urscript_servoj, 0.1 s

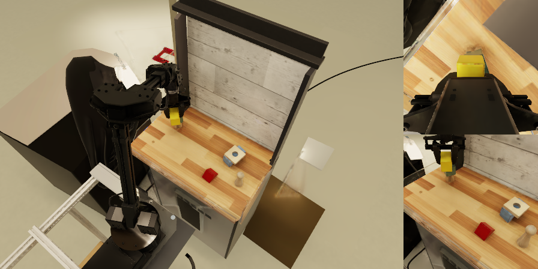R joints 26 19 9 0 64 -20, 314 148 79, -4 -2 -100, 71 -71 -2, 28. Camera -64 -225 717, 46 34 -82, 58 -82 -1
servoj([0.4456, 0.3383, 0.1512, 0.0087, 1.1092, -0.3525])
rq_move(118)

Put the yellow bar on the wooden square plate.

servoj([0.3716, 0.2664, 0.1899, 0.0128, 1.1055, -0.4020])
rq_move(255)
